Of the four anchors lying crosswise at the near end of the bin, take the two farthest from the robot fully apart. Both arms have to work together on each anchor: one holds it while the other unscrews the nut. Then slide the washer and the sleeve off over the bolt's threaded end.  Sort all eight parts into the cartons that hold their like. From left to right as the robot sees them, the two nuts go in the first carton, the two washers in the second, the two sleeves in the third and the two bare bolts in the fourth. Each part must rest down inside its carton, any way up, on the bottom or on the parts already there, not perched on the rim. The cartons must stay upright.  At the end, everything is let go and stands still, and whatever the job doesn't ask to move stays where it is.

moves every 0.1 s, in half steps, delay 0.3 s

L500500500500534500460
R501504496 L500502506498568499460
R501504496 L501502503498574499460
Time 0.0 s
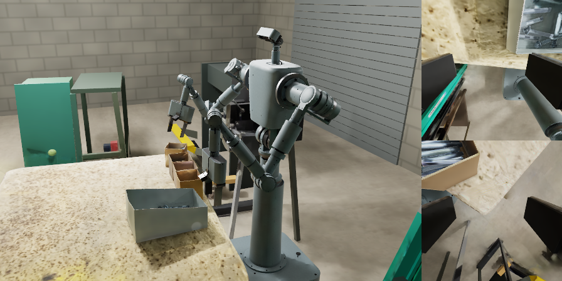C520 R448687790473596492418482555088e499679844 L503683584497600499463499593088e557672599

L503502503498574499473
L503502503498574499486
L503502503499574497495
L504502501499542497500
L503502503498508499500
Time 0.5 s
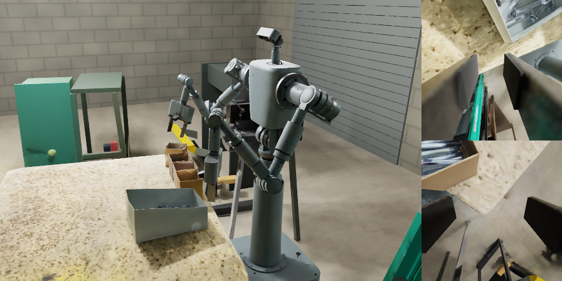C520 R448687790473596492418482555088e499679844 L503683584496600500523501597029e561670590

L500504504
L500504506
L502502507
L502502505
hold
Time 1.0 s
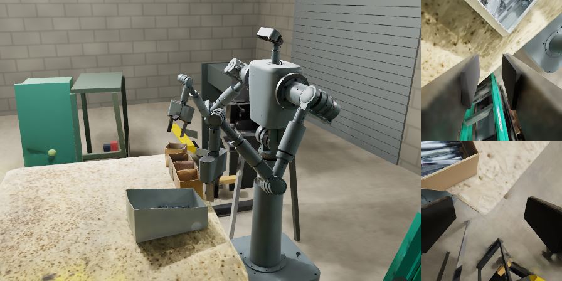C520 R448687790473596492418482555088e499679844 L503683584497600499547502588027e563667583

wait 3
L482502508502510501500e492492497
L439508527502534501500e473472486
L399516544499556497500e453446476
L387526548497566497500e444430473
L393532542499566497500e446426472
L420532526498550495500e455432477
L452520510497530497500e471454487
L483506500498510499500e489484494
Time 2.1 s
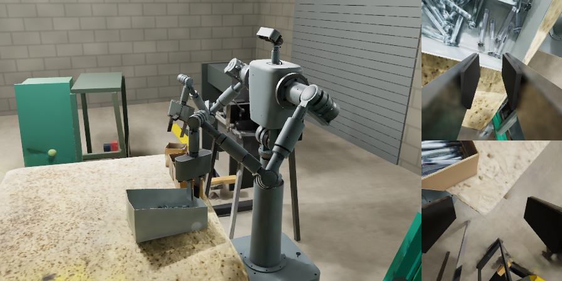C520 R448687790473596492418482555088e499679844 L481688595497600501581501559027e555658580

hold
hold
hold
hold
L497536501e510514502
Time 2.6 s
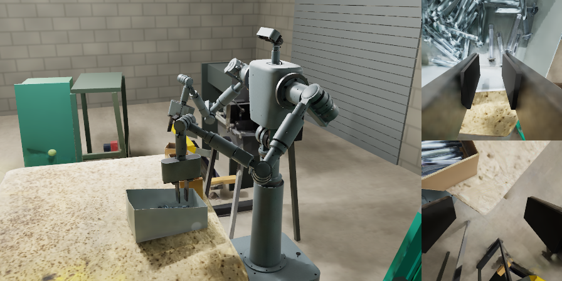C520 R448687790473596492418482555088e499679844 L472692597500600500590500543027e550650577

L498602499e527540508
L504616500e533546510
L510564502e519526505
L504516500
hold
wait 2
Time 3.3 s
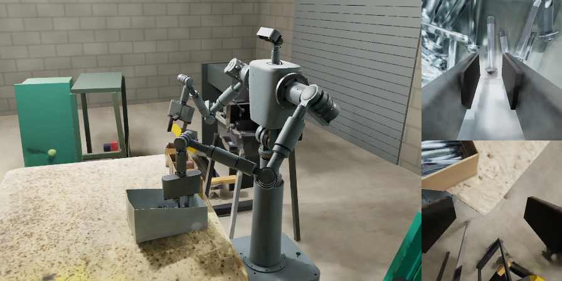C520 R448687790473596492418482555088e499679844 L472709597500600500590500543027e554656578

L500510500e504504501
L499532502500498500500e509512505
L501536503e509514505
L504520501e506508502
L502506501
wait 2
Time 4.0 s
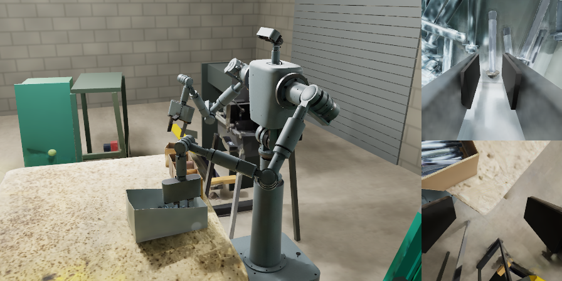C520 R448687790473596492418482555088e499679844 L472714597499600500590501544027e555658579

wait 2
L501504503500500500488
L502506505500500500488
L501516503
L499524502
L502528501
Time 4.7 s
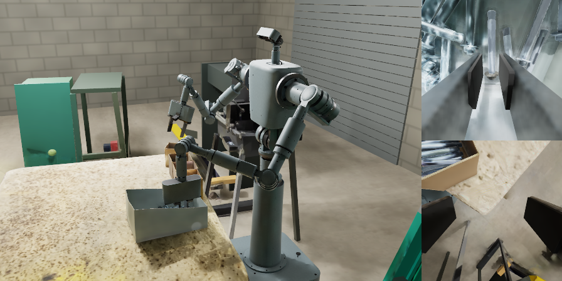C520 R448687790473596492418482555088e499679844 L472715597500600500590500544018e555658579

L502522501
L500512500
L500508500
L500504500500500500485
L502502501500500500485
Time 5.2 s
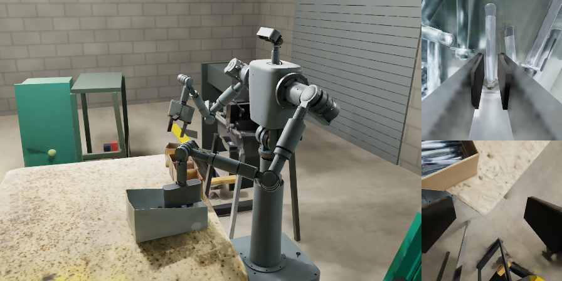C520 R448687790473596492418482555088e499679844 L472720597499600500590501544016e556660580

L501500503500500500493
L500500500500500500493
L500500500500500500493
R484474462490504488460 L497456508
R466448424477510477460 L493414514
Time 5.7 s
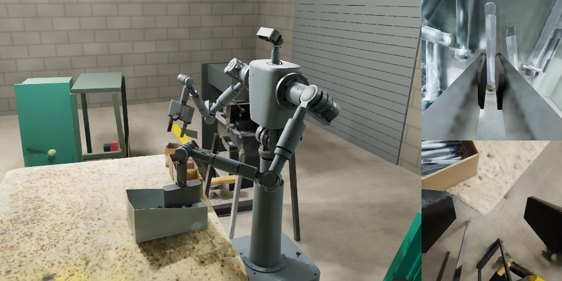C520 R448687790473596492418482555088e497678842 L472721597499600500590501544009e556660580

R459436408473510475460 L479404528502516507493
R460434406474510473469 L472406541505532510493
R460434405473510475483 L469414550505536510493
R460434406475510476495 L462422558504536512493
R462436407475510474500 L461430567504536512493
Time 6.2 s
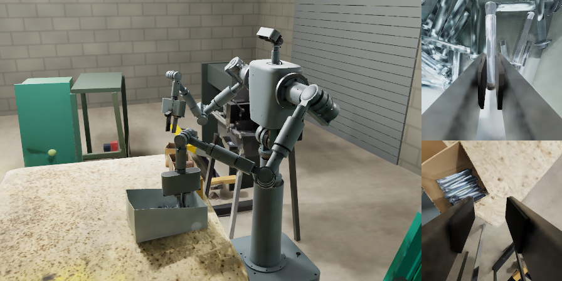C520 R442678775489597478421505561033e485674826 L470705602498600501593502537009e552655580

R461436409474510473500 L459434570504536512493
R464438412473510475500 L458438574505536510493
R464438412474510473500 L457438576503538510493
R464438412474508473500 L455438577502538511493
R463438414474508473500 L457438576505536510493
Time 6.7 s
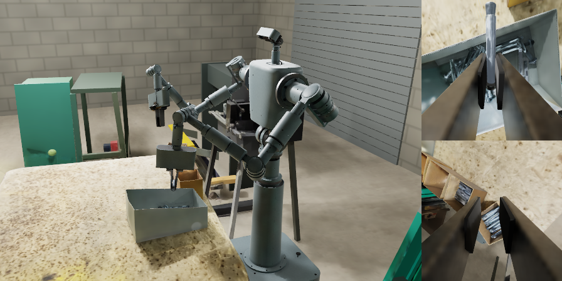C520 R431661751509589455433539564023e472662803 L461686619489599508599511502009e542646583

R479464452486506486500 L476464542504520506493
R498490489 L492490510
hold
hold
hold
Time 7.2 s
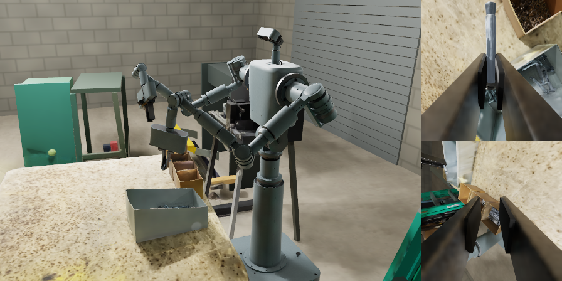C520 R423648733521576438447562558022e467651790 L451673636484598515595520476009e532638590

L499500504e499500502
L491502512500508500493e495496509
L483506524502518501493e488494515
L476508536506522502493e486492520
L472508547506528502493e482490525
L467508554505534504493e478486532
L463508561508538507493e475484538
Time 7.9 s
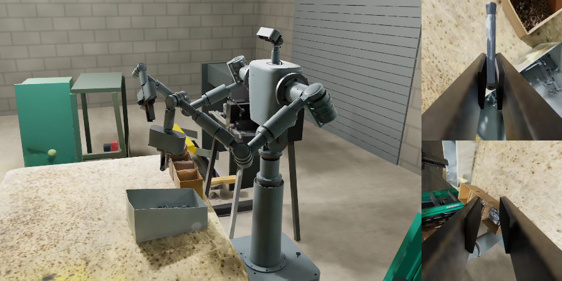C520 R423648733521576438447562558022e467651790 L449674639485597517593520468009e531637593

L464512563508538507493e477484539
L465512566508540507493e476480542
L465512566507540509493e475478544
L464510568507538511493e477476545
L470510564507536511493e480476544
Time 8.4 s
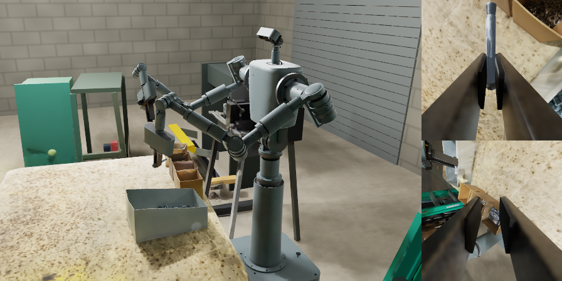C520 R423648733521576438447562558022e467651790 L440677654488595528575527440009e525633602

L474510559507534511493e482478542
L477508551505530510493e484480539
L482506544505526510493e488480534
L485506535504520508493e490484528
L488504527502514505493e492486523
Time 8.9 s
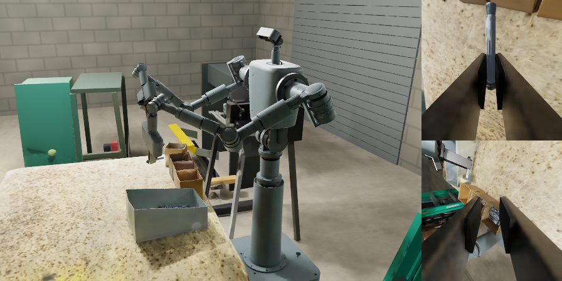C520 R423648733521576438447562558022e467651790 L431680671489592538546538420009e520628612

L494502517501508503493e495492513
L498500506e499498504
hold
hold
hold
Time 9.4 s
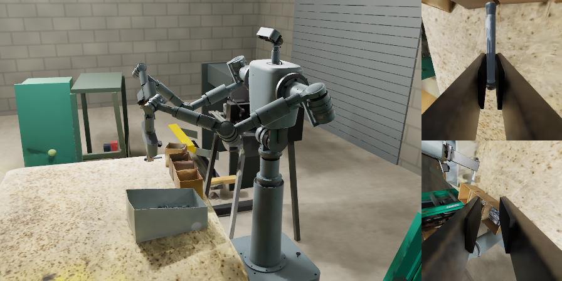C520 R423648733521576438447562558022e468651790 L428682679490591541532542415009e518624619

hold
R507518470491500495500e514514484
R530562396473504480500e559552445
R562608327457510461500e613584407
R587630304453516449500e649590395
R598624327461518445500e651572406
R575584389474514461500e607540439
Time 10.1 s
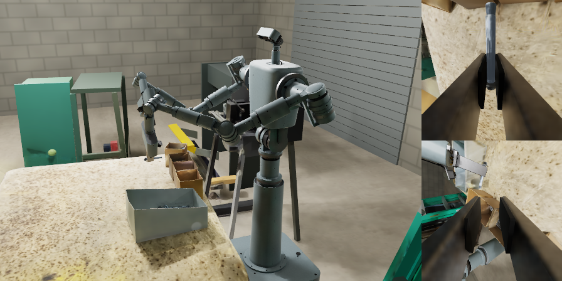C520 R427657718525564427456574550022e475657783 L428682679490591541532542415009e518624619

R535534456491504484500e547516477
R507506492
hold
hold
hold
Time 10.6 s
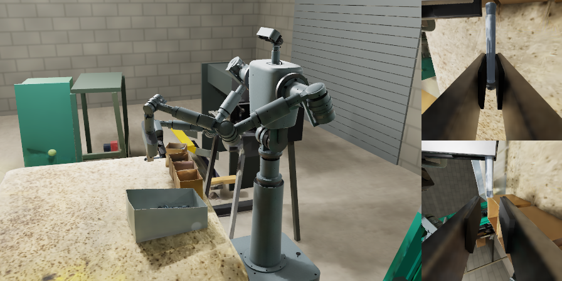C520 R443679687533535412488594533022e502671766 L428681679490591541531542415009e518624619

R502504490e506502496
R507512470e510500489
R510512467e512500490
R508506484e508500495
R503502497
hold
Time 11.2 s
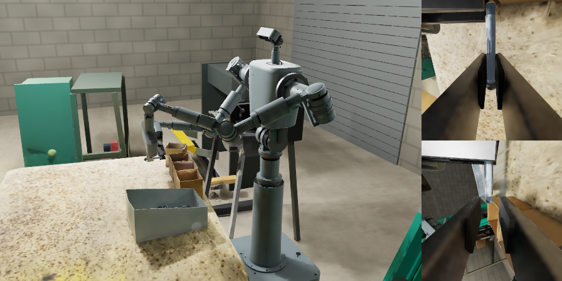C520 R443680684532535412488594533022e502671766 L428681679490591541531542415009e518624619

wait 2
R501500498
R503500497
R503502497
Re500512517
R501500498500500500478e498512516
R502502501500500500478
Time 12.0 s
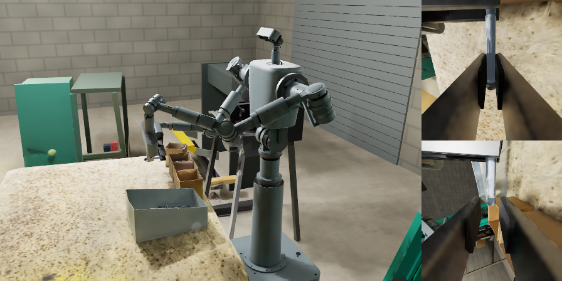C520 R443680683532535412488594532022e502671765 L428681679490591541531542415009e518624619

R500500500498502499492
R500500500500500500492
R502500501500500500492
hold
hold
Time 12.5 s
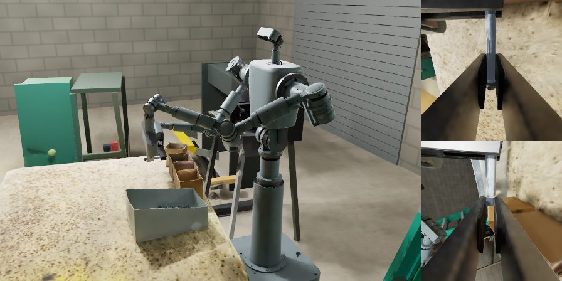C520 R444680682532535412487594532009e503672767 L428681679490591541531542415009e518624619

hold
hold
L500500500500500500523
L500500500500500500523
L500500500500500500511
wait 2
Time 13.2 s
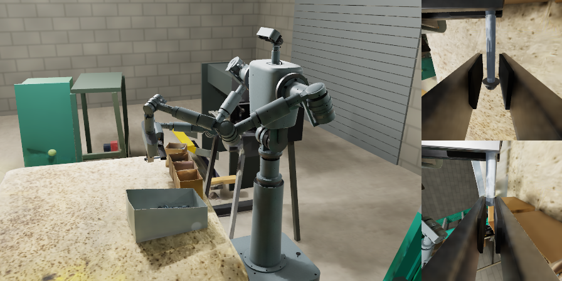C520 R444680682532534412487594532009e503672767 L428681679490590541531542415025e518624618

hold
L512468491495516507500
L521438482493530514500
L531432484492534516500
L544438491490534516500
L551442495490534516500
L554446498492532516500
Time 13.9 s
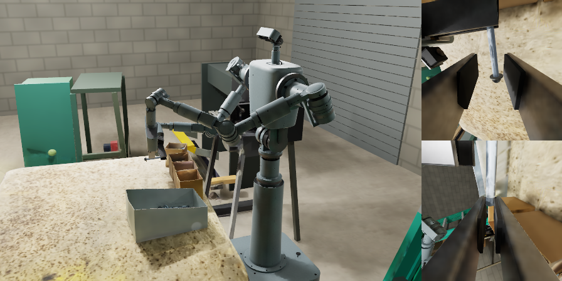C520 R444680682532534412487594532009e503672767 L431673677490591540516541410031e518623615

L548444492492532516500
L541438487490534516500
L520462492495520509500
L503490499e500502504
L500500500e499508508
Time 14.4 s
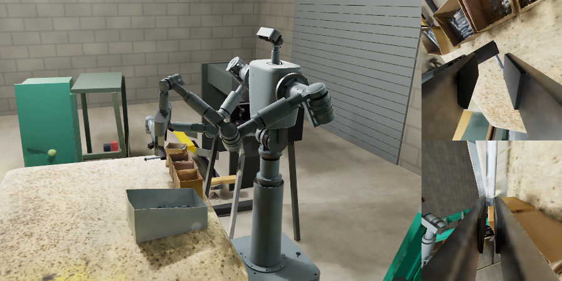C520 R444680682532534412487594532009e503672767 L445657676489593535480532408031e520622606

hold
R500500500486484539492
R500500500471468579492
R499502502470466587492
R500502500470468587492
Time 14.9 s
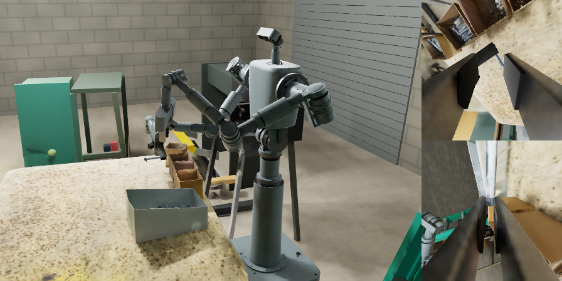C520 R444680682532534412480594529009e502673767 L446654675488593534474530408031e520621605

R500502500468466586492e489514536
R499504502468466586492e486512538
R499506504470466587492
R501502503470466587492
R502502501483482547492
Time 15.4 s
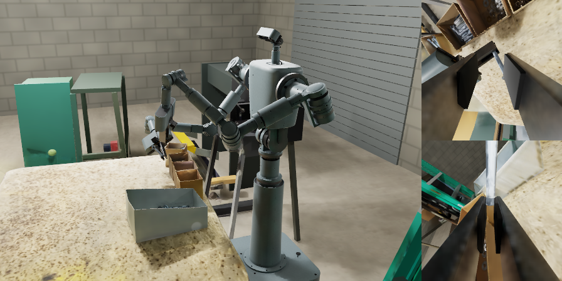C520 R444680682532534412413547487009e500675774 L446654675488593534474530408031e520621605

R500502500497496509492
hold
hold
hold
hold
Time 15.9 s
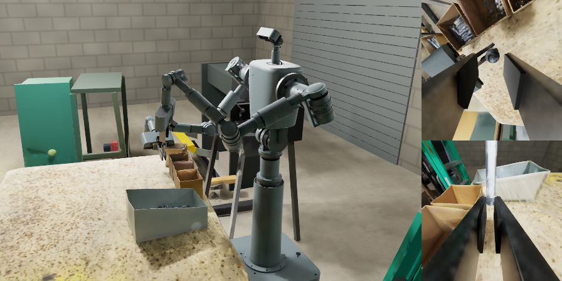C520 R444681682532535412406499466009e499677778 L446654675488593534474530408031e520621605

L501512503497508503500e503506499
L504530506494526511500e505516498
L508534507493530512500e506518496
L505520504496516505500e503510497
L500504500
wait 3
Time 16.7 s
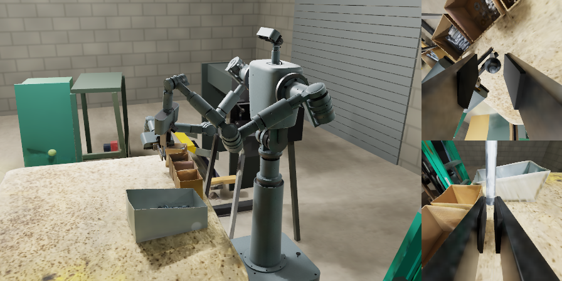C520 R444681682532535412406499466009e499677778 L447659676488594532458524413031e521623605

L500500500500500500479
L500500500500500500479
L500500500500500500493
hold
hold
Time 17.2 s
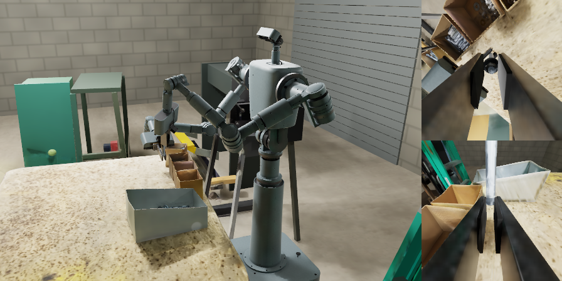C520 R444681682532535412406499466009e499677778 L447659676488594532458524413015e521623605

hold
L500500500506454485500
L501500498511410470500
L500498500512404468500
L500498500512404468500
L501498503512402466500
L500498500512402466500
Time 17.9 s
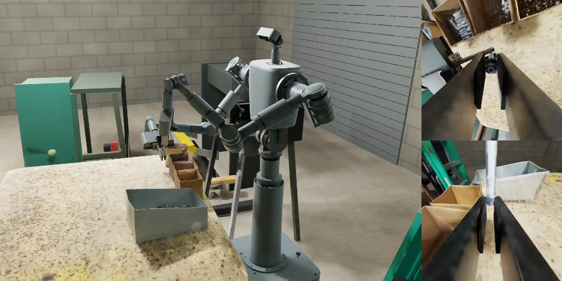C520 R444680682532534412406499466009e498676778 L447659676488594532503533406013e521625607

L499500502512404468500
L499500502514402467500
L501500503514402467500
L502500501512404466500
L500498500512402466500
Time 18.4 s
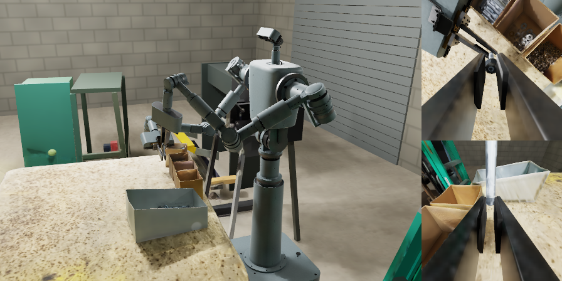C520 R444680682532535412406499466009e498676778 L447658676487594532586526457013e521629612

L501498503512402468500
L501500503512402466500e500504506
L501500503514404467500e500498500
L501498498512402466500
L500498500512402466500
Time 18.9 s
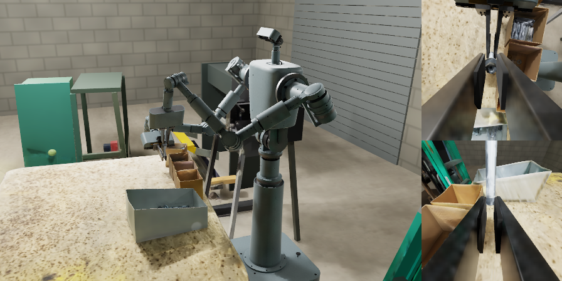C520 R445681682533535412406498465009e498676778 L447658676487594533586495550013e521634619

L501500503512404466500
L501498503512404466500e499500502
L501498503512402466500e500498494
L503500499512404466500
L502500501512404468500
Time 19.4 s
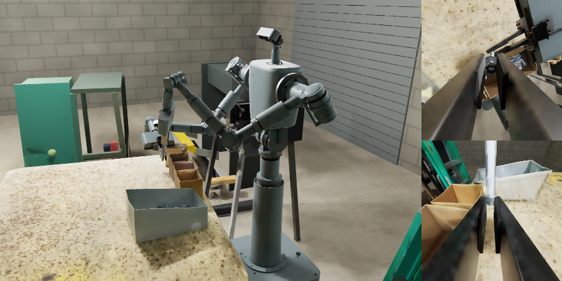C520 R445681682533535412407498465009e499677778 L447658675487594532503468595013e521637624

L499498502512402468500e501504513
L500498504514402467500e500500504
L501500498512404466500
L501498498512402466500
L500498504514402467500
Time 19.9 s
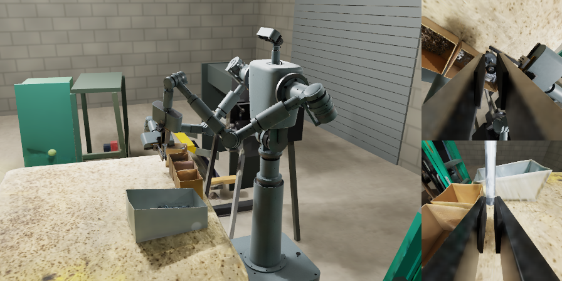C520 R445681682532535412406499465009e499677778 L447657675487594532417472548013e522638628

L500500504514402467500e501502513
L500498504512402466500e500500511
L503480492505446481500
L504462489501490496500
L542448484491514501500
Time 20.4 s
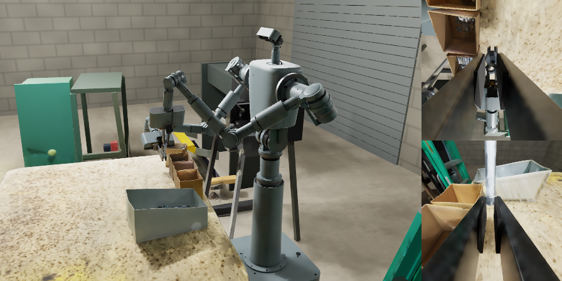C520 R445681682532535412406499465009e499677778 L448657675487594532411503455013e522639634

L580440480481528499500
L589440479479532499500
L590436482479532499500e490474492
L548466490487516500500e495484492
L509490499
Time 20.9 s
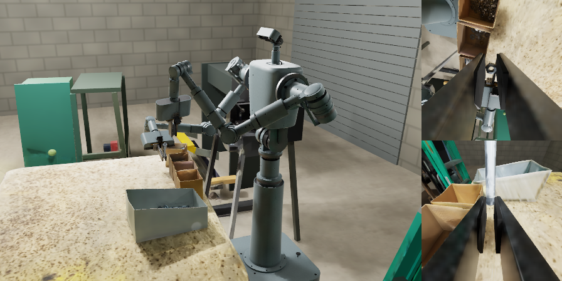C520 R445681682532535412406499465009e499677778 L460646671493597524411505454013e520635634

hold
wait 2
L492532497498502499500e507518492
L482612491494506500500e525562473
L483706481485514499500e551610455
L506770479480522497500e577636447
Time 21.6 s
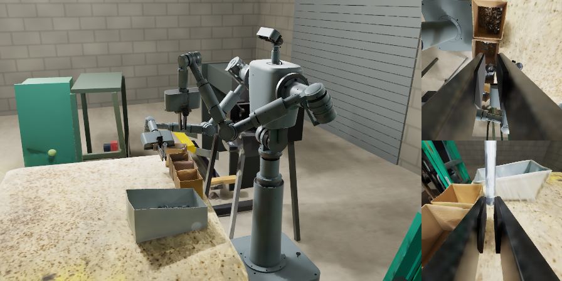C520 R445681682532535412406499465009e499677778 L468640669495598518407501464013e520634633

L540790483479530494500e593636451
L565756490481532493500e591612461
L559670496488524493500e566572477
L530568498495510496500e528530493
L507512498
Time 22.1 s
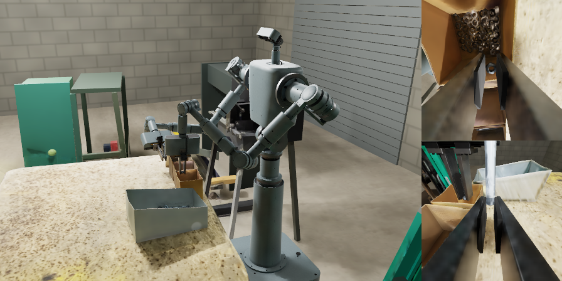C520 R445681682532535412406499465009e499677778 L469699666497600504401498483013e535660623

hold
hold
hold
L499500502500500500520
L499500502500500500520
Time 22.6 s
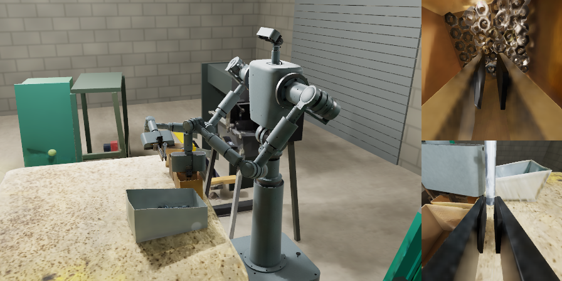C520 R445681682532535412406499465009e499677778 L475714665500600500400500490013e542668620

L500500500500500500507
hold
hold
hold
L500456500
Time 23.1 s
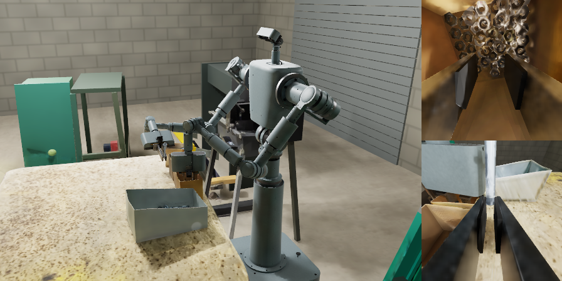C520 R445681682532535412406499465009e499677778 L475714665499600500400499490033e542668620

L500412500
L495396502506514507500
L492398504511530510500
L490398503511532510500e471454464
L489396502510532512500e468444459
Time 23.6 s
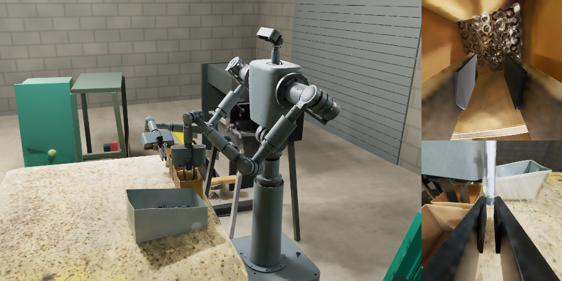C520 R445681682532535412406499465009e499677778 L475702666499600501400499493033e539664620

L480398501510532512500
L476398502511534510500
L461404507511534510500
L449410511510532512500
L435418515512532513500e465418479
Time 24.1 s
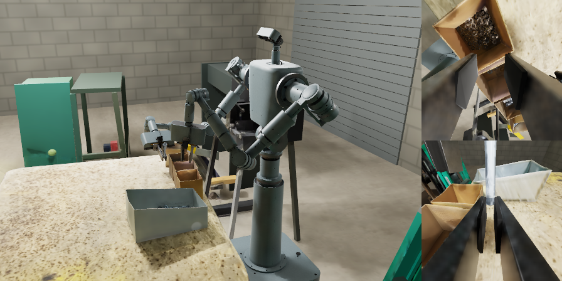C520 R445681682532535412406499465009e499677778 L472675667491599513404488523033e531651613

L428430516513532511500e468416482
L422434514511532510500
L417436517511532510500
L456464509504516506500
L489488502
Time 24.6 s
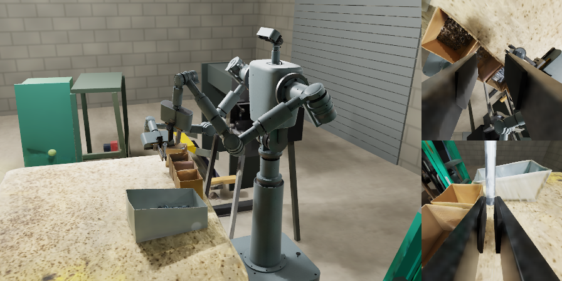C520 R445681682532535412406499465009e499677778 L456654670487595527418475551033e523633610

hold
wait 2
L501512503
L500524506
L500528506
L502528507
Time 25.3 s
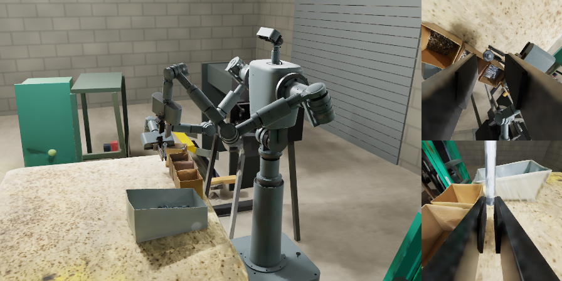C520 R445681682532535412406499465009e499677778 L448648672487594532425470558033e519625612

L502528507
L500528506
L500520504e503504491
L500522506e504502489
L495524507
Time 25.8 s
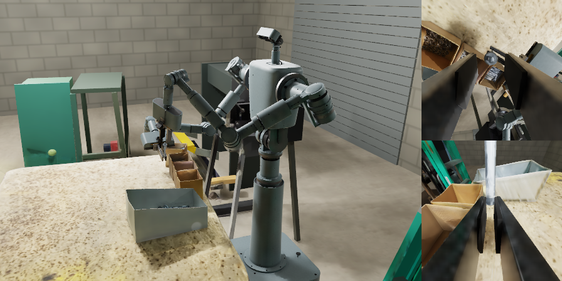C520 R445681682532535412406499465009e499677778 L448655674487594532425470558033e520629612

L497528508
L497528508
L500518506
L499506502500500500484
L500502500500500500484
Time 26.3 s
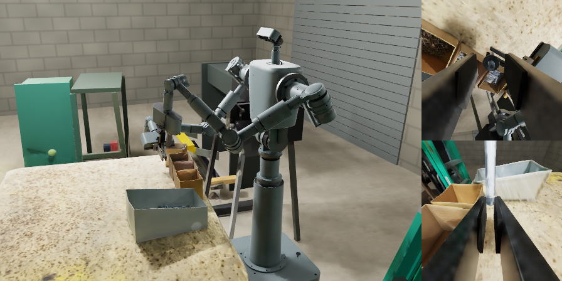C520 R445681682532535412406499465009e499677778 L447661676487594532425470558033e521631611

L500500500500500500494
hold
hold
hold
L503472491500500500506
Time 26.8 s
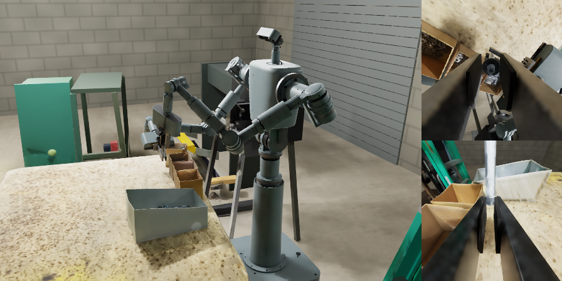C520 R445681682532535412406499465009e499677778 L447662677486594532425469558021e521631612

L507446481
L536436511494516500500e486456497
L567438544485530501500e480452518
L574438553482534502500
L576436554481534499500
L541462532489518500500
L507490509
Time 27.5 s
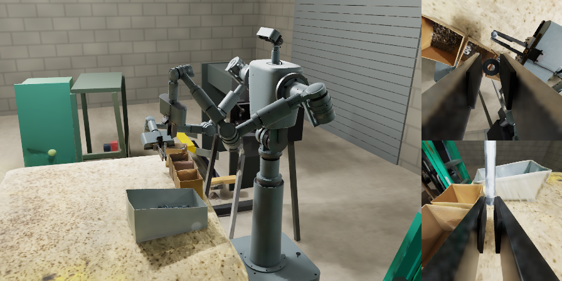C520 R445681682532535412406499465009e499677778 L457649680492596526433475570021e519624613

hold
hold
hold
hold
L496532500498504499500e503520503
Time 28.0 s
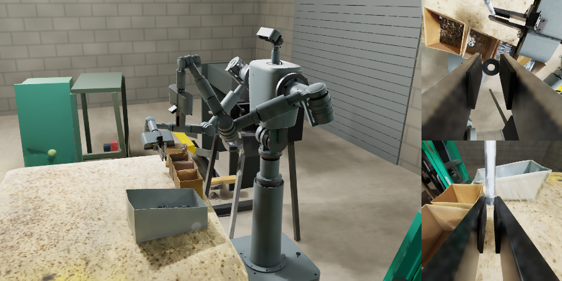C520 R445681682532535412406499465008e499677778 L465643686494598521443479579021e517620618

L489618500490514498500e514568514
L497712501482526498500e533624525
L523768508477536498500e553656536
L553772517478542496500e570656543
L568730523481542495500e570630543
L554642520489528496500e551580529
L527554512497510497500e521532512
